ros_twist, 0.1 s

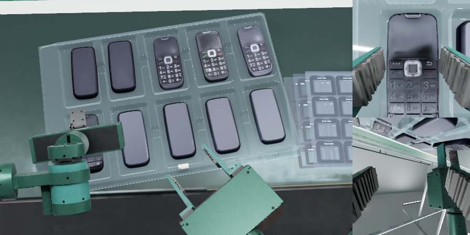R 321 -27 129, 80 54 -26, -59 78 -21, 72. L 412 171 50, 42 6 -91, 14 -99 0, 54. Camera 25 6 1051, 39 -1 -92, -3 -100 0

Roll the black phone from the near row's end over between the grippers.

right_twist: {linear: {x: 0.047, y: 0.200, z: -0.004}, angular: {x: 0.00, y: 0.00, z: 0.00}}
right_gripper: {position: 0.071}
left_twist: {linear: {x: 0.016, y: -0.081, z: 0.170}, angular: {x: -0.77, y: 0.42, z: 1.18}}
left_gripper: {position: 0.043}
